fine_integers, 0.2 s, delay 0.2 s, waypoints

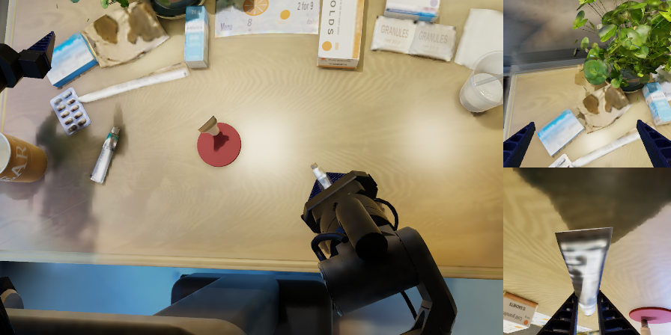R 235 -228 57, 42 14 -90, -57 81 -14, 20. L 436 229 264, 80 -10 -59, -13 -99 -1, 103. Camera 154 -207 846, 13 13 -98, 1 -99 -13
23457,-22787,5662,-8563,25465,11,1953,43624,22914,26411,27536,-1880,13954,10340

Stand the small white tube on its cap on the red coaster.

23363,-22197,5543,-10466,24448,-252,1443,43624,22914,26411,27536,-1880,13954,10340
